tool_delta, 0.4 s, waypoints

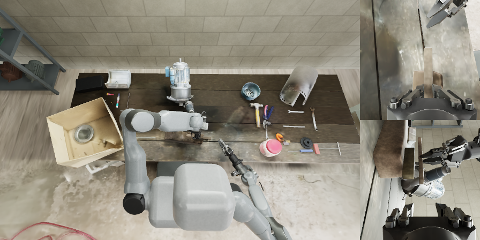R 262 1159 271, -56 -1 83, 1 -100 -1, 46. L 123 1156 299, 23 97 -3, -15 0 -99, 18. Camera 1278, -1 94 34, 100 1 0

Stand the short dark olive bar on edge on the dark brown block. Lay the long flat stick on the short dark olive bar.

R499500500500500500500 L505500508500500500484
